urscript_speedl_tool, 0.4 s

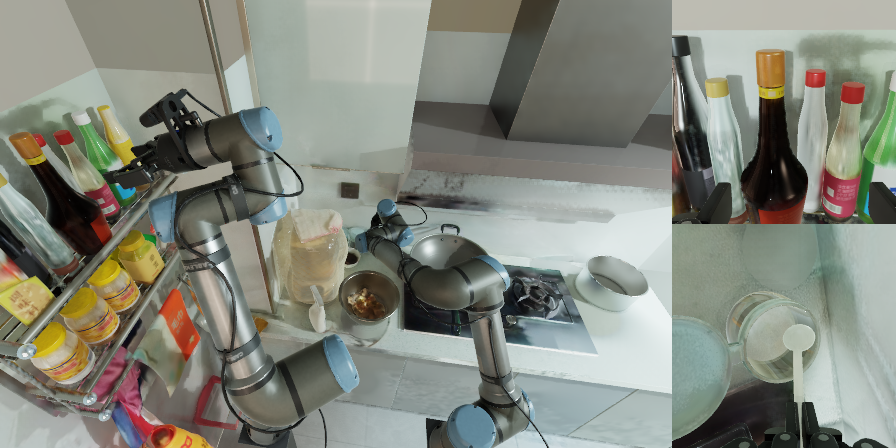R 287 1096 1098, 28 90 33, 32 -42 85, 6. L -412 339 543, -96 26 9, 9 -1 100, 87. Camera 1255, 0 67 74, 100 0 0

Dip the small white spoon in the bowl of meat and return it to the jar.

speedl(in_tool([0.019, -0.018, 0.061, 0.22, -0.09, -0.06]), a=5) # right
rq_move(255) # right
speedl(in_tool([0.000, 0.000, 0.000, 0.00, 0.00, 0.00]), a=5) # left
rq_move(1) # left
